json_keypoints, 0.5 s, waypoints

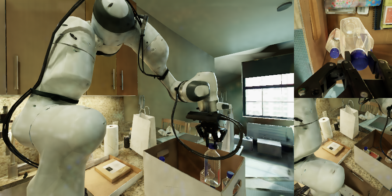R 527 -261 319, 11 -4 -99, 27 96 -1, 30. Camera -105 -348 547, 81 59 0, 59 -81 -2
{"arm": {"points": [514.7, -256.6, 438.2, 520.9, -285.0, 319.2, 534.1, -237.1, 318.8]}}

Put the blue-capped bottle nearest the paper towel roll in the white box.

{"arm": {"points": [520.7, -259.6, 364.7, 538.2, -274.5, 246.5, 543.2, -255.2, 246.5]}}
